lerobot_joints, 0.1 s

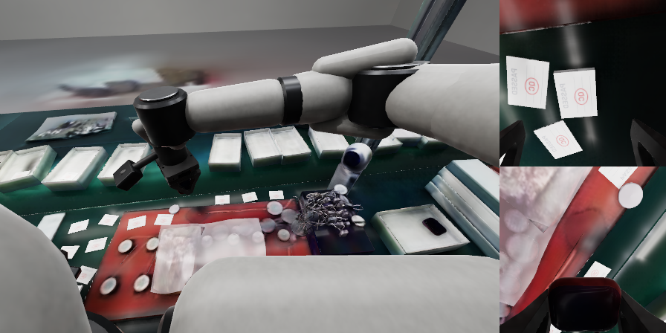R joints -76 -9 -75 -101 -11 63 -85, 345 216 171, -1 0 -100, 80 60 -1, 43. L joints -83 109 -113 -99 -16 -18 -41, 155 487 52, -1 1 -100, -100 3 1, 73. Torso joints 538. Base. Camera 63 59 519, 70 1 -72, 0 -100 -1
{"right_j1.pos": -75.7, "right_j2.pos": -8.5, "right_j3.pos": -74.6, "right_j4.pos": -100.5, "right_j5.pos": -11.1, "right_j6.pos": 63.0, "right_j7.pos": -84.8, "right_grip.pos": 48, "left_j1.pos": -83.1, "left_j2.pos": 108.7, "left_j3.pos": -113.4, "left_j4.pos": -98.6, "left_j5.pos": -15.7, "left_j6.pos": -17.7, "left_j7.pos": -41.1, "left_grip.pos": 81, "t1.pos": 537.9, "forward.pos": 0.0, "left.pos": 0.0, "turn_left.pos": 0.0}

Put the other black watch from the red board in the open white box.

{"right_j1.pos": -79.9, "right_j2.pos": -1.7, "right_j3.pos": -71.8, "right_j4.pos": -107.8, "right_j5.pos": -9.8, "right_j6.pos": 63.7, "right_j7.pos": -86.3, "right_grip.pos": 41, "left_j1.pos": -83.1, "left_j2.pos": 108.7, "left_j3.pos": -113.4, "left_j4.pos": -98.6, "left_j5.pos": -15.7, "left_j6.pos": -17.7, "left_j7.pos": -41.1, "left_grip.pos": 82, "t1.pos": 537.9, "forward.pos": 0.0, "left.pos": 0.0, "turn_left.pos": 0.0}
